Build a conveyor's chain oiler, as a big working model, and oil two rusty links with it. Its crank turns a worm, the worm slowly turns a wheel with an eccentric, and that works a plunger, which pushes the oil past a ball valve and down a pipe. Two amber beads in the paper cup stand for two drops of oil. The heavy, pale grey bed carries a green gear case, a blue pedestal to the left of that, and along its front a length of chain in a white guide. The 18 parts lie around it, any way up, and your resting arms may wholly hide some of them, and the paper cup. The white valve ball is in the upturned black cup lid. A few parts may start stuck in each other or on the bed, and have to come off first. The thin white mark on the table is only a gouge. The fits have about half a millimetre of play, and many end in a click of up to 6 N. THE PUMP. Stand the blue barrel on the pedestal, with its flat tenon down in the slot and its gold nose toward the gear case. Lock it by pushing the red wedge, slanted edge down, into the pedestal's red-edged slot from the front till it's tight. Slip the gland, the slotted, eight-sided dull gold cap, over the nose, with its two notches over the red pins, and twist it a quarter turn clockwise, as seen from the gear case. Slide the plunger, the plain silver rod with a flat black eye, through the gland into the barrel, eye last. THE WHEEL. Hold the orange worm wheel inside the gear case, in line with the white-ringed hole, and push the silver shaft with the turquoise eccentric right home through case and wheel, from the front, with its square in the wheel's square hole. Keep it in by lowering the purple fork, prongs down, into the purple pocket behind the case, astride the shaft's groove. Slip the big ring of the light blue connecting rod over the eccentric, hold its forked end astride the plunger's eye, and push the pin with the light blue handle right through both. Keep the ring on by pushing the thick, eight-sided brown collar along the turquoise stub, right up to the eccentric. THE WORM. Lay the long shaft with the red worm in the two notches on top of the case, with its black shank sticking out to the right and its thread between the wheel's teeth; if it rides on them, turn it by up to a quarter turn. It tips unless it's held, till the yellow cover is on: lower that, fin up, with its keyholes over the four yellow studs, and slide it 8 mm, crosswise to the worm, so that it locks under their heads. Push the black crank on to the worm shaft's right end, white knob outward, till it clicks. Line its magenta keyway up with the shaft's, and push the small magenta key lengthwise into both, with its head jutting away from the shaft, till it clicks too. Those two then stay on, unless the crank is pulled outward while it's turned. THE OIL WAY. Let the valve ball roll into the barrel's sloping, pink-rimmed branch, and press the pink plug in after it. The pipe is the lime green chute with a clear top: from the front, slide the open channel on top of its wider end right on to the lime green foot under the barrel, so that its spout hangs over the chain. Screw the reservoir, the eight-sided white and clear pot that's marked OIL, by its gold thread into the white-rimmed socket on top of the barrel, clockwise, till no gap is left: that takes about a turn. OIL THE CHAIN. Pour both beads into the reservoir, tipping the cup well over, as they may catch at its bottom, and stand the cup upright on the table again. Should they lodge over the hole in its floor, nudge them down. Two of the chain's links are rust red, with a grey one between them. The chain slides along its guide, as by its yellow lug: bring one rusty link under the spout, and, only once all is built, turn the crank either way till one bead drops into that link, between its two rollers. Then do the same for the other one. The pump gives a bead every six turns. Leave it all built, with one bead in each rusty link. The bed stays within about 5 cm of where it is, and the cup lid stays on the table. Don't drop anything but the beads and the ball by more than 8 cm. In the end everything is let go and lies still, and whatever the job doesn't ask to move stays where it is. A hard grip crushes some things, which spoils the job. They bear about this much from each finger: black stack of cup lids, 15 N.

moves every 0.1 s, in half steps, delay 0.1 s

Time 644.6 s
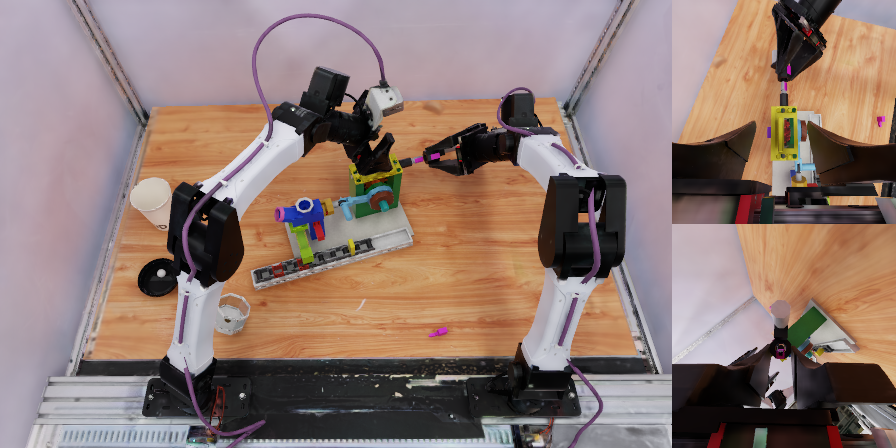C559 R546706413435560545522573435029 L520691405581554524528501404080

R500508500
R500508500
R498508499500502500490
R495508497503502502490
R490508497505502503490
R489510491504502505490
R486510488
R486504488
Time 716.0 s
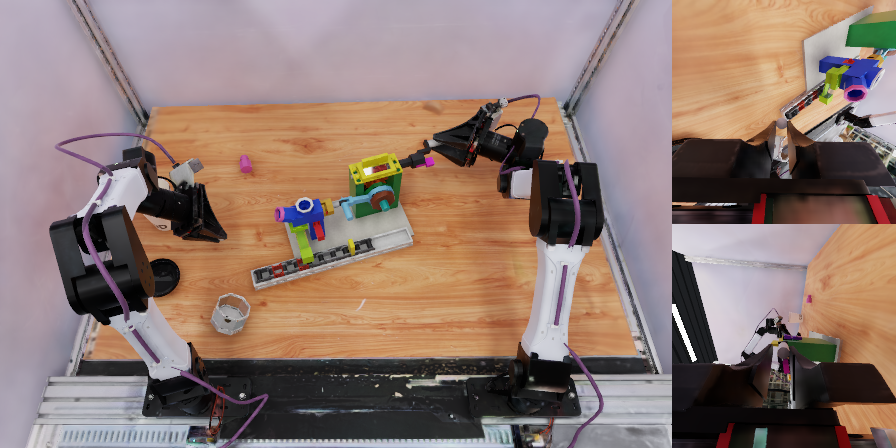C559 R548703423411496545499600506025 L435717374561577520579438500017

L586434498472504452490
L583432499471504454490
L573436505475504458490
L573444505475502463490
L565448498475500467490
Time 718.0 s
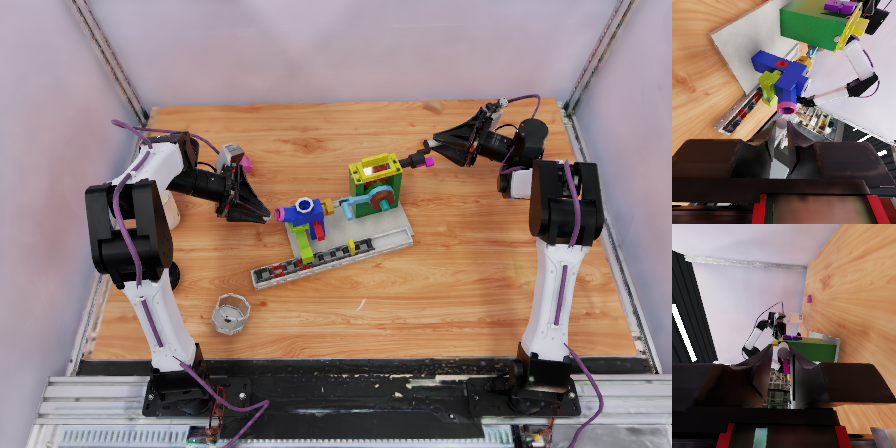C559 R548703423411496545499600506025 L459707378586550502550414513017

L510486499
L505490498
L500492500
L500496500
hold
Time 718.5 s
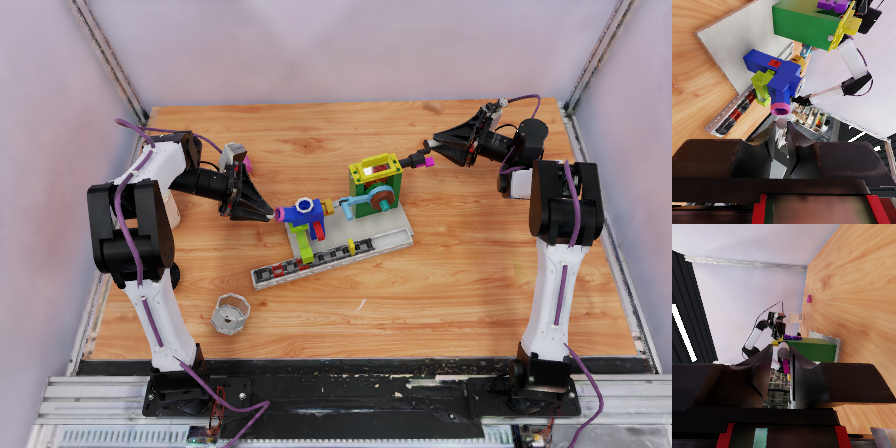C559 R548703423411496545499600506025 L461705379588548501547413514017

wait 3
L502502501
L505506503
L509508505
L511510509
L511512509
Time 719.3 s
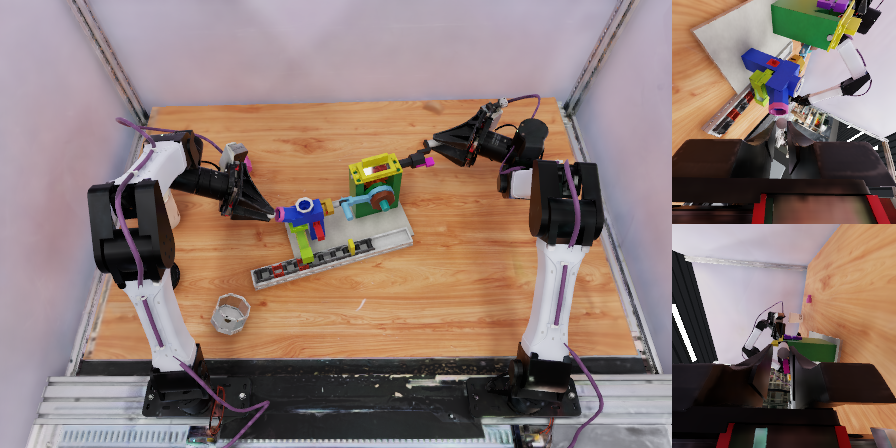C559 R548703423411496545499600506025 L462705378588548500547413515017

L510514510
L508514509
L508516509
L507516508
L504514505
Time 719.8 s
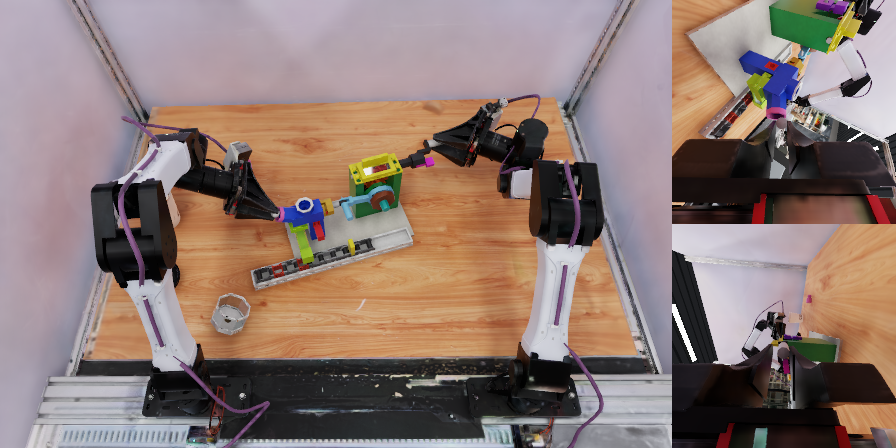C559 R548703423411496545499600506025 L464705379588548501547413515017

L502514504
L501514503
L501514503
L501514503
L501514503
L501514503
L501512498
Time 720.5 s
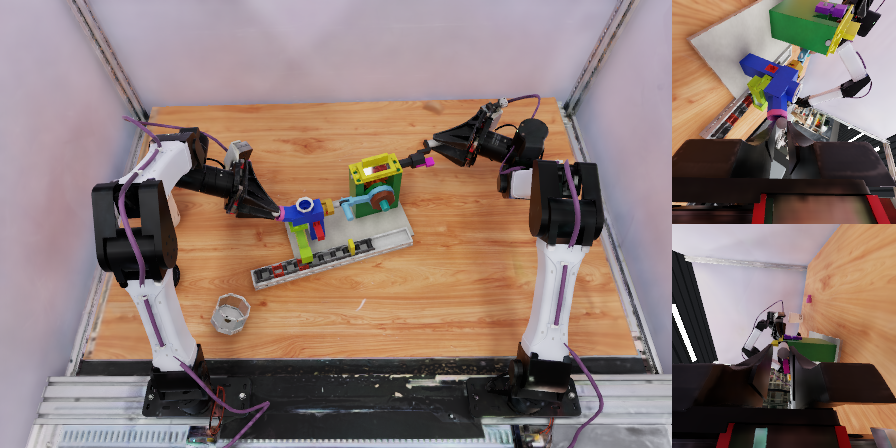C559 R548703423411496545499600506025 L464706380588548501547413514017

L501506494
L501500494
L500498496
L500498496
L500498496
L500498496
L500498496
L500498496
L500498496
hold
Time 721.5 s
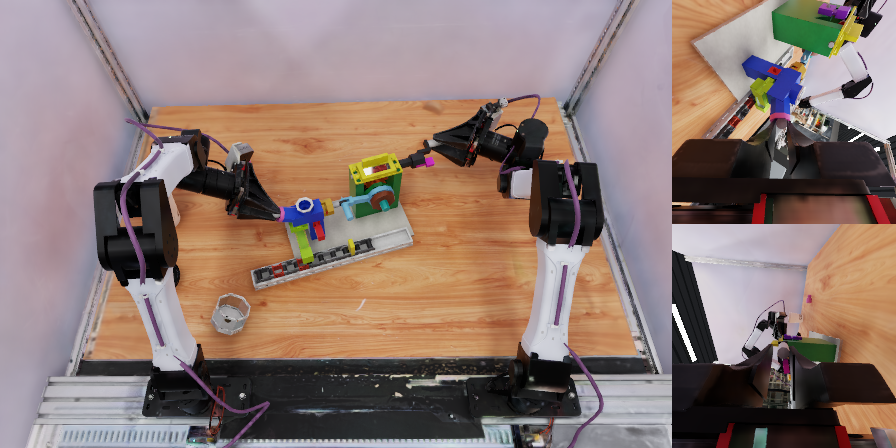C559 R548703423411496545499600506025 L464707380588548501547413515017

hold
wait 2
L499498502502500501514
L499498502502500501506
L499498502502500501505
hold
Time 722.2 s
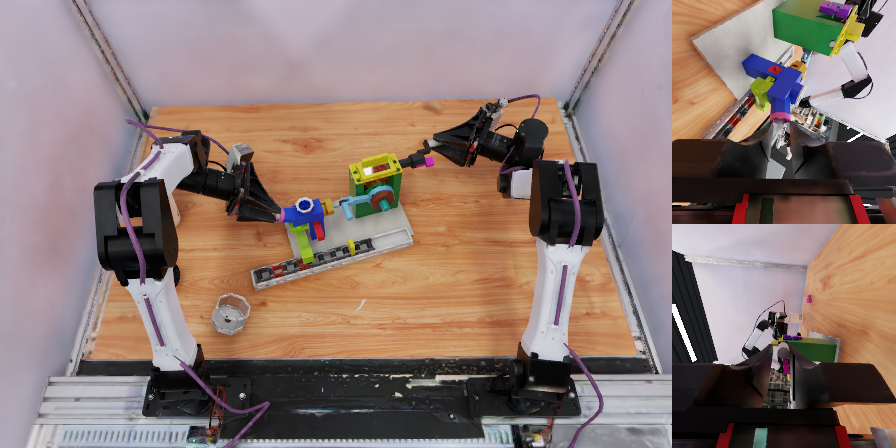C559 R548703423411496545499600506025 L464707380588548501547413516024

hold
hold
hold
hold
hold
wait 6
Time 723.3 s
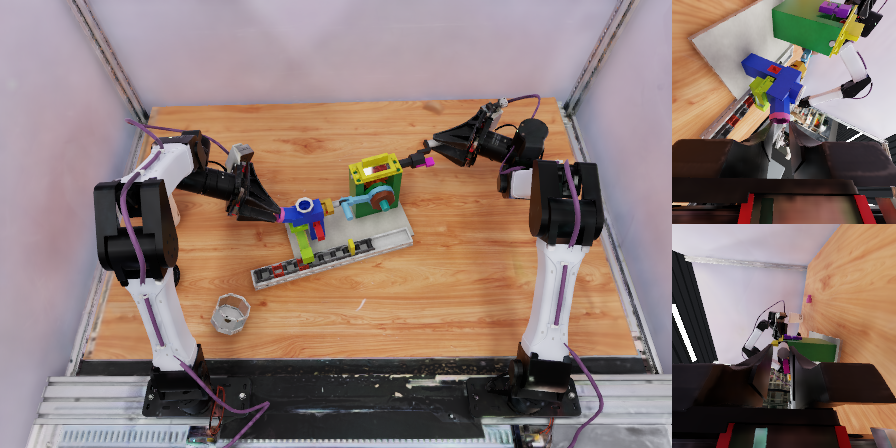C559 R548702423411496545499600506025 L464707380588548501547413516023

hold
hold
L502496501
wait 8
L475486495
L450472488
L450454495505502512500
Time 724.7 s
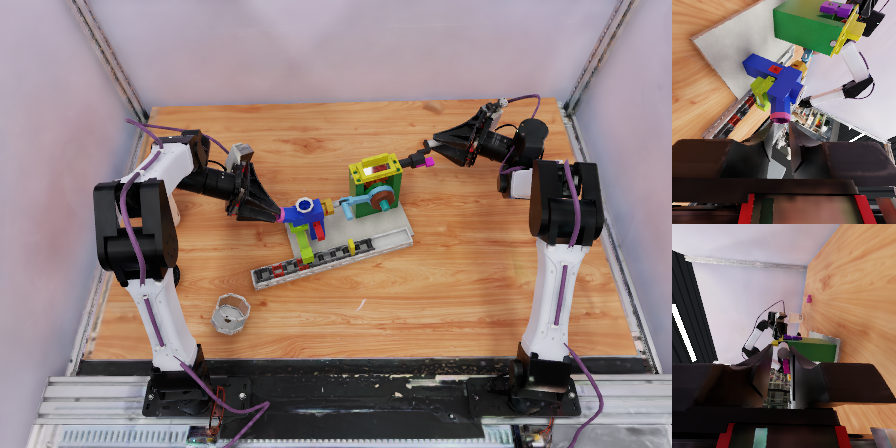C559 R548702423411496545499600506025 L464707379587548500548413515023

L458440506510504524500
L472462514513506537500
L477488517513508546500
L475522520513506551538
L471542532511502554538
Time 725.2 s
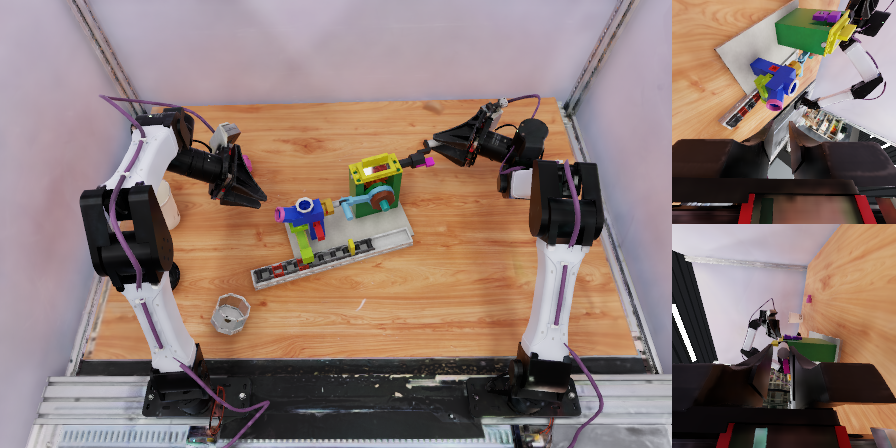C559 R548702423411496545499600506025 L457699383579561505560420504027

L465550542512496555528
L460548558519492556500
L458546570524488555500
L456542578527486554500
L455534587531482552500
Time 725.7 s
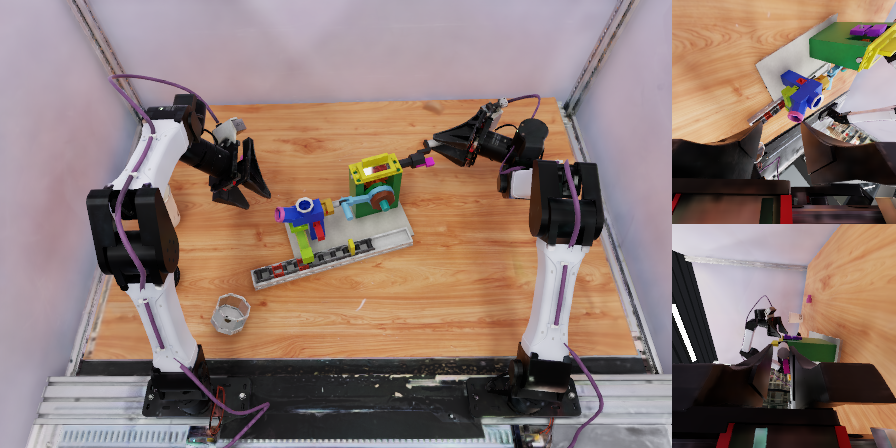C559 R548702423411496545499600506025 L454706388558581511581442498060

L454528594533480551500
L454522598534478549500
L454514602537476548500
L454506605538472547500
L453502607539470545500
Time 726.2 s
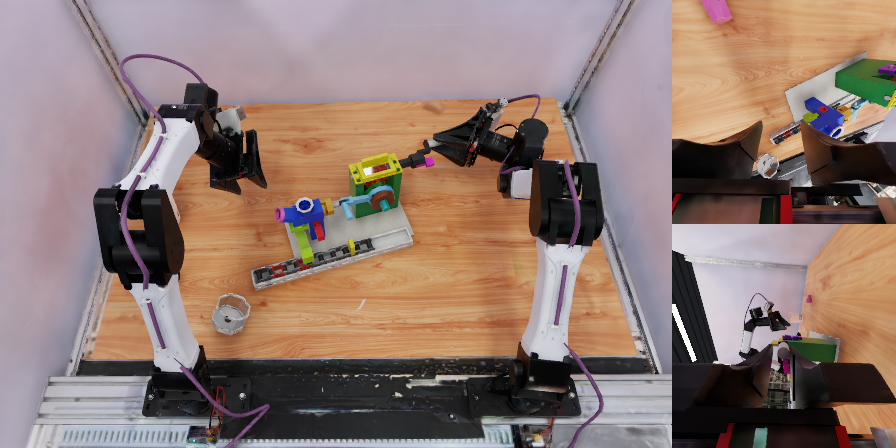C559 R548702423411496545499600506025 L448710400533590529594466497060

L455496608541468541500
L455492608544466541500
L456488606544464536500
L457484604545462534500
L459486601546460533500
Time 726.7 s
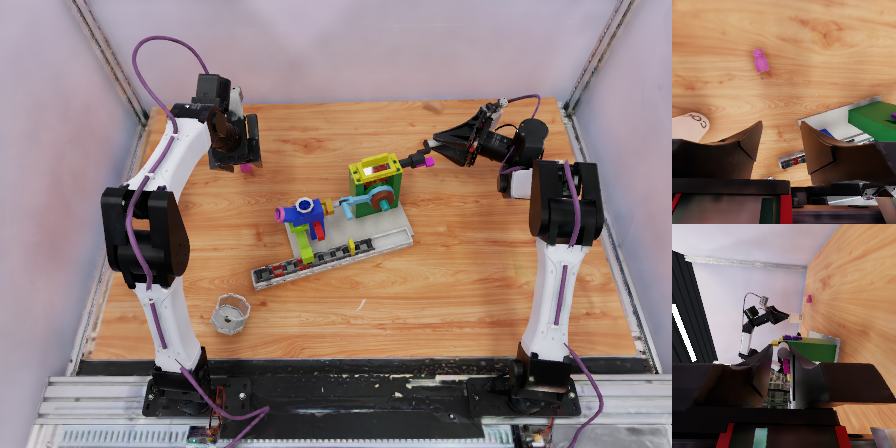C559 R548702423411496545499600506025 L444708414509586551599487504060

L459490596545458530500
L463528582536462525500
L466568564529468518500
L469592547517474514500
L472598537510480510500
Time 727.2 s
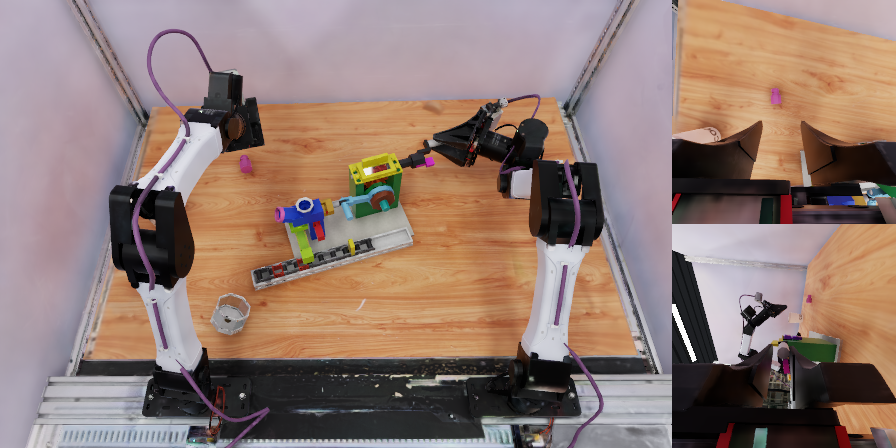C559 R548702423411496545499600506025 L441706426490572568598497518060

L477582537508486507500
L480566532509488505500
L480560528507490504500
L479560520504490505500
L479560518502490505500
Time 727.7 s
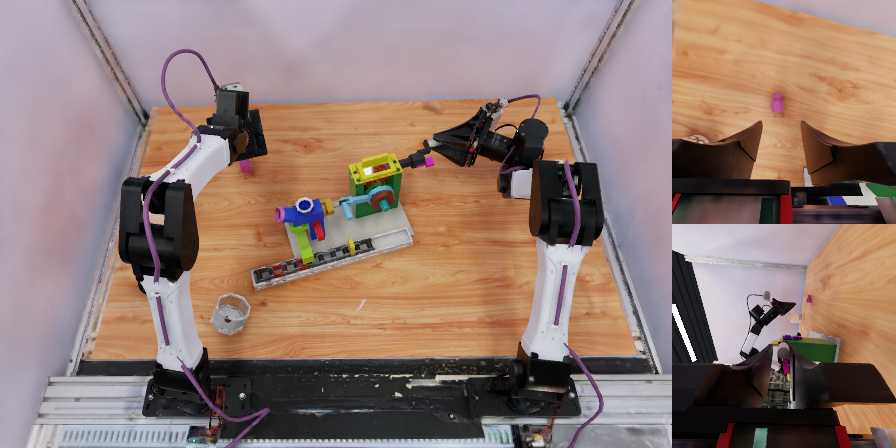C559 R548702423411496545499600506025 L440716429487570570598498521060

L476558514502490505500
L474558513500490504500
L474558510499490506500
L475558511499490506500
L476554510499490506500
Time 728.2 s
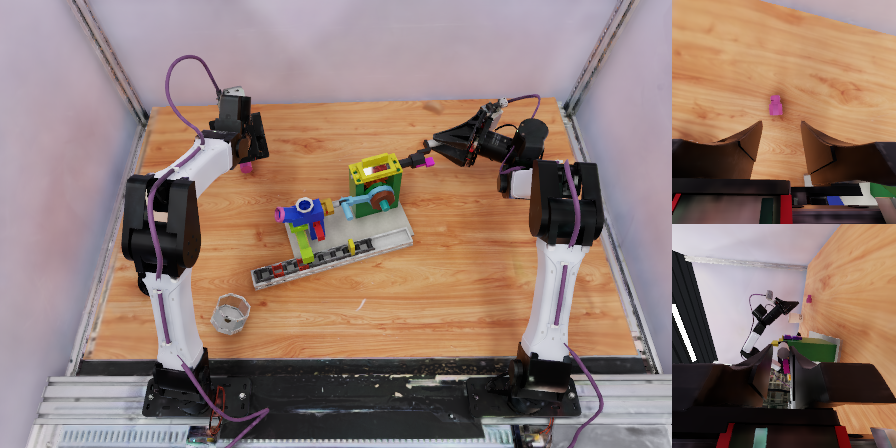C559 R548702423411496545499600506025 L440719431487569571598497521060

L475548507499490506500
L476544505499490506500
L476540505499490506500
L475540504497490505500
L475540504497490505500
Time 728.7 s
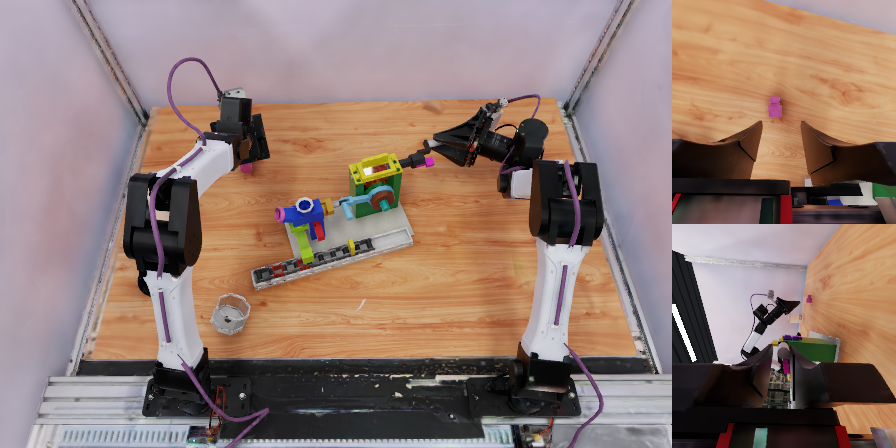C559 R548702423411496545499600506025 L440721432486569572598497521060

L478538502497492505500
L484526500498494503500
L487508502
L493492505
L497490505
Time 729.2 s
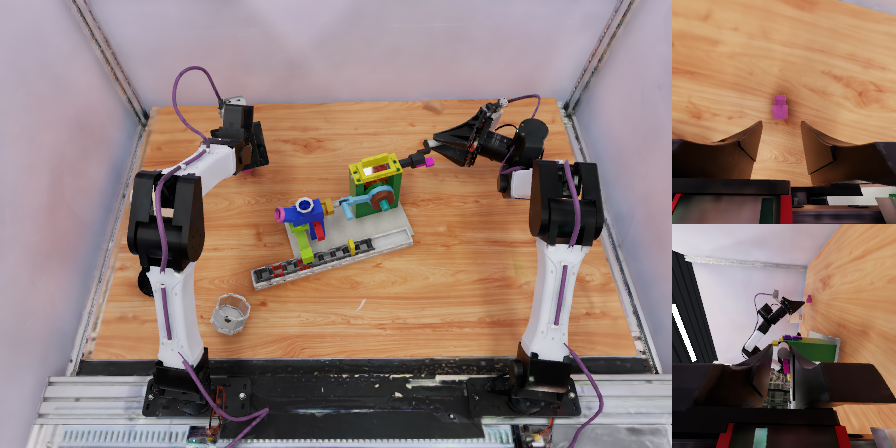C559 R548702423411496545499600506025 L438727431482570569597501524060

L502492501
L504494500
L504494500
L503494499
L503494499
L503494499
L503494499
L503494499
L503494499
L503494499
L502494501
L502510505498500499486
L500522509498500499486
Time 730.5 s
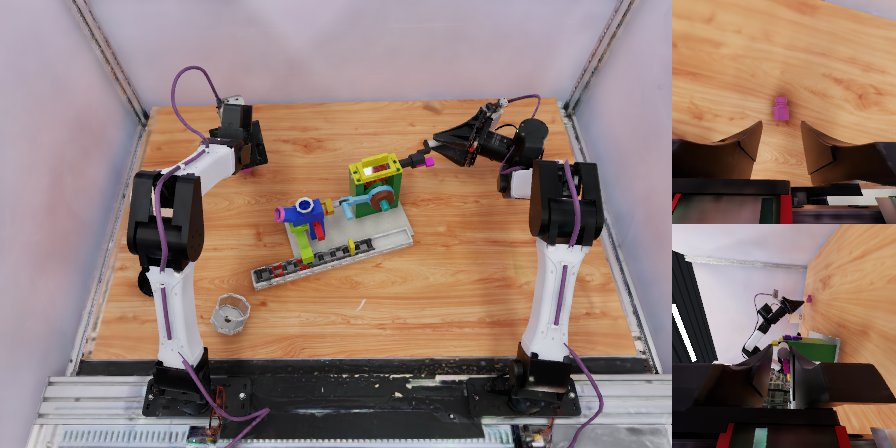C559 R548702423411496545499600506025 L437727432482569570597500525059

L499530511497500498489
L499530511
L498536512
L498534515
L498532520
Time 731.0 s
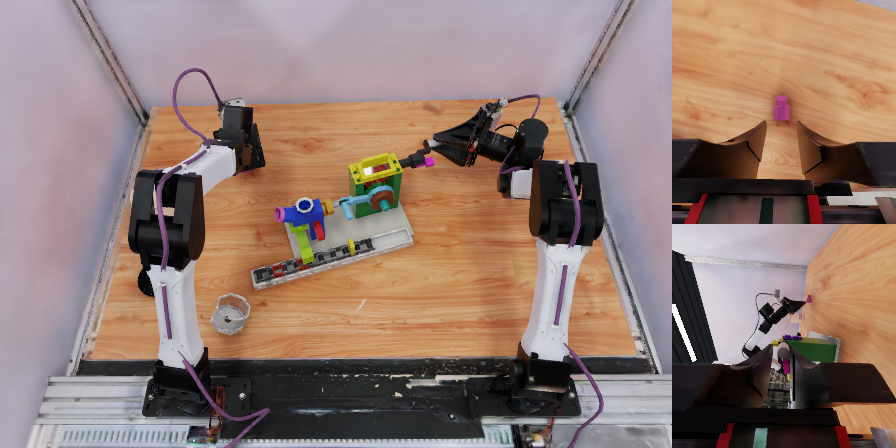C559 R548702423411496545499600506025 L437729431482571568597501525047

L497530521
L499530522
L498528524
L499522522
L500516521
